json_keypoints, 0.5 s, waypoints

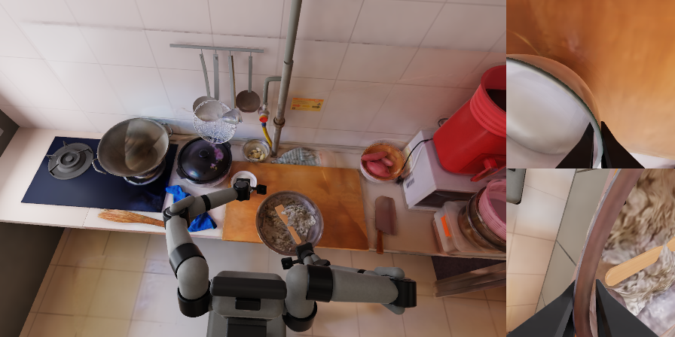R 222 -217 92, 45 16 -88, 82 31 47, 15. L 488 51 83, 15 0 -99, -99 0 -15, 5. Camera -82 -4 1343, 49 1 -87, 5 -100 2
{"right": {"points": [168.2, -236.9, 197.3, 207.2, -222.8, 83.3, 236.2, -212.0, 100.0]}, "left": {"points": [470.1, 51.7, 201.5, 475.7, 51.5, 81.0, 500.8, 51.5, 84.8]}}

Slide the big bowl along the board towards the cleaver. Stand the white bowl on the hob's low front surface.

{"right": {"points": [168.2, -236.9, 197.2, 213.4, -220.4, 86.9, 229.9, -214.3, 96.4]}, "left": {"points": [469.3, 50.9, 216.7, 478.5, 50.7, 96.6, 498.3, 50.7, 99.8]}}
